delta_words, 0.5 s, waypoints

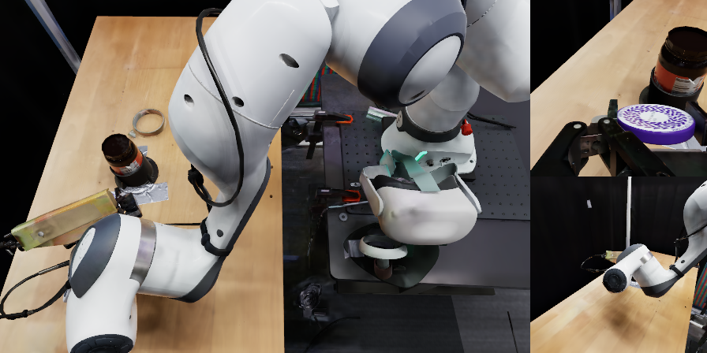R -325 622 272, -39 49 78, 90 0 44, 66. Camera 745, 0 89 46, 100 0 0

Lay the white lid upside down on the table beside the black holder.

R left 9 down 28 near 15 tipnear 20 cw 22 tipleft 28 close 39
